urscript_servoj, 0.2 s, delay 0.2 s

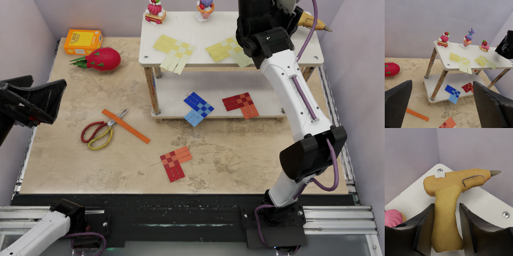R joints 17 96 107 -37 68 24, 428 -333 403, 59 -79 -17, -80 -60 1, 35. L joints -24 43 91 -42 -3 -19, 176 222 522, 93 -36 9, -37 -86 34, 86. Camera -159 -32 956, 46 -4 -89, -6 -100 1
servoj([0.2893, 1.6761, 1.8737, -0.6433, 1.1827, 0.4111]) # right
rq_move(150) # right
servoj([-0.4164, 0.7479, 1.5863, -0.7364, -0.0456, -0.3394]) # left
rq_move(0) # left

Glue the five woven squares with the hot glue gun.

servoj([0.3328, 1.6486, 1.9418, -0.7228, 1.1854, 0.5041]) # right
rq_move(255) # right
